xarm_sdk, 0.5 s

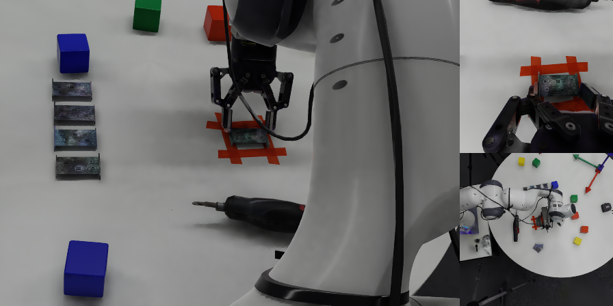R 568 -102 15, -63 3 -78, 4 100 0, 63. Camera -121 205 701, 65 -27 -71, -19 -96 20
arm.set_servo_cartesian([568.3, -102.1, 15.1, 179.7, -39.2, 178.0])
arm.set_gripper_position(634)

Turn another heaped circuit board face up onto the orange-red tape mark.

arm.set_servo_cartesian([570.9, -102.4, 14.1, 179.8, -39.2, 178.0])
arm.set_gripper_position(845)
